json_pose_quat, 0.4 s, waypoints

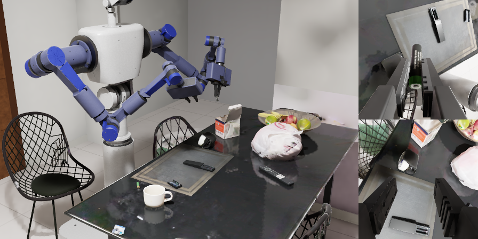R 354 159 314, -1 71 -70, 93 27 26, 32. L 374 361 295, 19 -48 -86, -31 -86 41, 9. Camera 1347 -1410 891, -53 78 -34, 83 56 0
{"right": {"position": [0.354, 0.159, 0.314], "rotation": [0.218, -0.515, -0.766, -0.317], "gripper": 0.032}, "left": {"position": [0.374, 0.361, 0.295], "rotation": [0.231, 0.955, -0.131, 0.130], "gripper": 0.009}}

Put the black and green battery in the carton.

{"right": {"position": [0.354, 0.159, 0.313], "rotation": [0.213, -0.514, -0.768, -0.319]}, "left": {"position": [0.343, 0.500, 0.279], "rotation": [0.097, 0.967, -0.200, 0.129], "gripper": 0.000}}
